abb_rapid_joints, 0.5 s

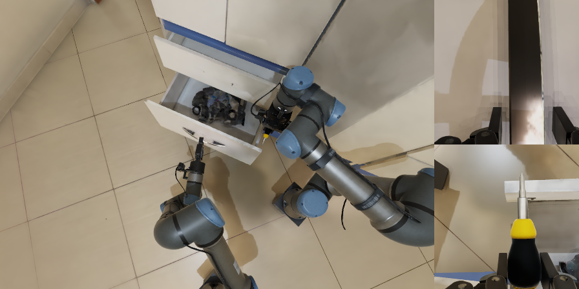R joints -88 -72 -103 -99 101 252, 350 -377 403, -7 18 -98, 94 33 0, 27. L joints -108 -148 -105 73 55 -91, 569 -183 178, 60 -80 0, -1 -1 100, 41. Camera 293 -14 1269, 18 -19 -97, -71 -70 0
T_ROB_R: MoveAbsJ [-87.8,-72.4,-102.7,-98.6,100.6,251.6], vmax, fine, tool0;
T_ROB_R: g_MoveTo 27.1;
T_ROB_L: MoveAbsJ [-108.0,-148.4,-104.7,73.0,54.8,-90.5], vmax, fine, tool0;
T_ROB_L: g_MoveTo 40.9;

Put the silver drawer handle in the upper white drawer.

T_ROB_R: g_MoveTo 0.0;
T_ROB_L: MoveAbsJ [-108.3,-148.7,-104.4,72.9,55.0,-90.9], vmax, fine, tool0;
T_ROB_L: g_MoveTo 0.1;
